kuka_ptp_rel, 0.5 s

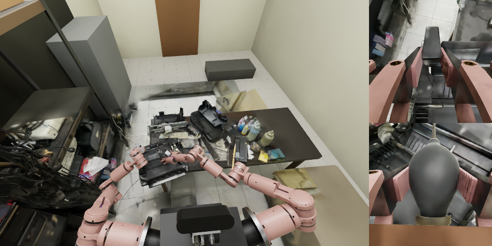R joints -33 117 74 -43 11 51 -7, 482 189 112, 45 57 -69, 78 -63 -1, 49. L joints -120 -76 129 -109 -3 104 -70, 563 370 104, 55 15 -82, 27 -96 1, 23. Camera -70 49 1150, 64 -3 -77, -8 -100 -2

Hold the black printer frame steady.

R: PTP_REL {A1 -0.99, A2 -11.19, A3 2.02, A4 -17.20, A5 5.95, A6 16.15, A7 -0.72}
R: GRIP(44.2)
L: GRIP(17.9)
